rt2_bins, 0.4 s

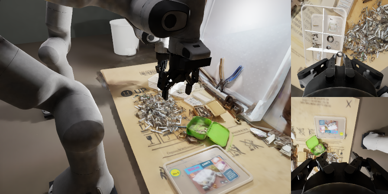R 329 -303 302, -3 1 -100, -100 1 3, 85. L 565 191 121, 1 0 -100, -83 -56 -1, 22. Camera -20 -766 647, 38 76 -53, 90 -44 0

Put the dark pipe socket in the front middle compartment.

0 128 128 128 128 128 128 0 149 126 102 128 127 114 254
